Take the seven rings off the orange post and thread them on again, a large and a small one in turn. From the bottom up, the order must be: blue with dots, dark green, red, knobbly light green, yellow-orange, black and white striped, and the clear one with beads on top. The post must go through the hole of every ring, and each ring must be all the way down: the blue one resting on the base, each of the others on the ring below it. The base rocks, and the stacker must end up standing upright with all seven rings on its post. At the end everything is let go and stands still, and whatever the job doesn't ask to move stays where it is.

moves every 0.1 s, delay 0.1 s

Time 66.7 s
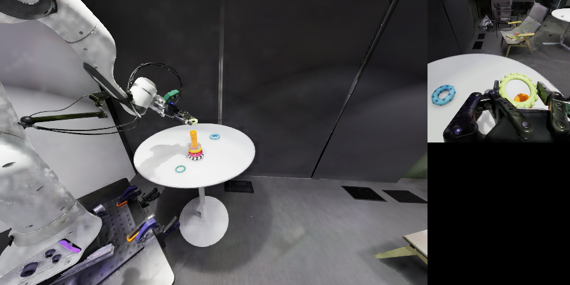C529 R471563427588548496494503400064e394463334

R492499534497496503490
R493506539497496503490
R494509544497496502490
R493510551498495502490
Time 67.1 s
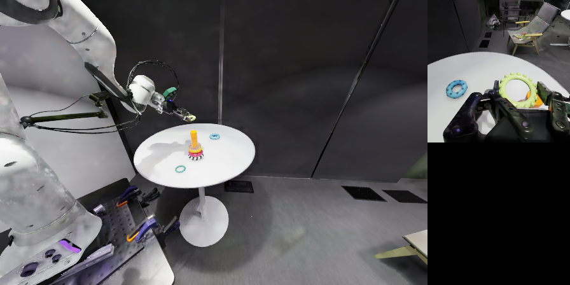C529 R467561436587549501500503400064e394464336

R496508543498496501490
R497510544498495500490
R497512546497495500490
R495514550497494500490
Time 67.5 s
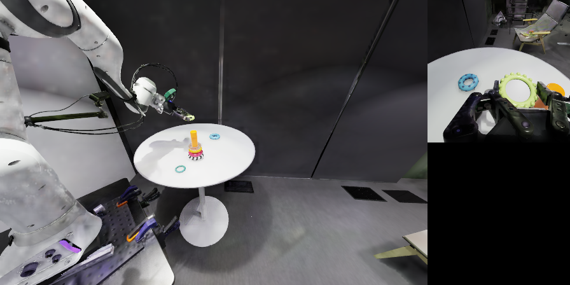C529 R463565447586550506505503400064e397468343

R497511542498496500490
R497515543498496499490
R498518544498495499490
R497522547498494499490
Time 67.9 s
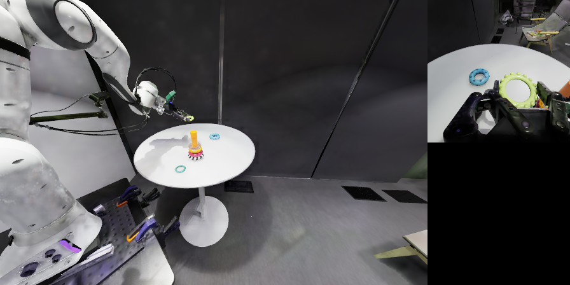C529 R460569457586550511511502401064e399472349

R499518539498495499490
R498521540498495500490
R498523542498495500490
R497525546499494500490
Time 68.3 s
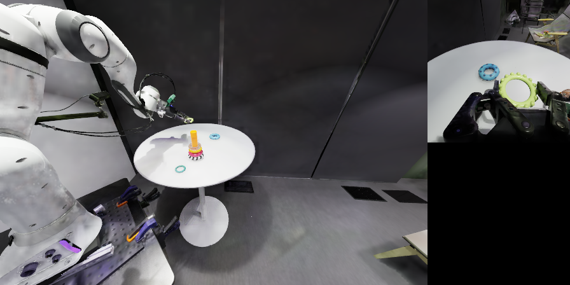C529 R458576467585550515516502401064e400478356

R499521539499496499490
R499523540498496499490
R498524542498495499490
R497526546499495499490
